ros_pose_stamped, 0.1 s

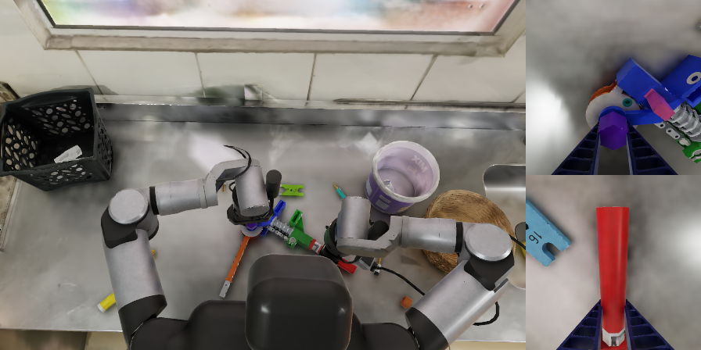R 272 -163 27, -1 -1 -100, -86 50 0, 24. L 345 58 58, 4 1 -100, 15 -99 0, 28. Camera 7 32 1181, 40 0 -92, 3 -100 1
right_pose: {position: {x: 0.2720, y: -0.1627, z: 0.0267}, orientation: {x: 0.498, y: -0.867, z: 0.004, w: 0.007}}
right_gripper: {position: 0.0241}
left_pose: {position: {x: 0.3455, y: 0.0578, z: 0.0577}, orientation: {x: -0.997, y: -0.077, z: -0.019, w: 0.003}}
left_gripper: {position: 0.0279}

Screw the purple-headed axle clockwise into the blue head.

right_pose: {position: {x: 0.2720, y: -0.1627, z: 0.0267}, orientation: {x: 0.498, y: -0.867, z: 0.003, w: 0.007}}
right_gripper: {position: 0.0000}
left_pose: {position: {x: 0.3454, y: 0.0559, z: 0.0575}, orientation: {x: -0.990, y: 0.136, z: -0.022, w: -0.001}}
left_gripper: {position: 0.0000}
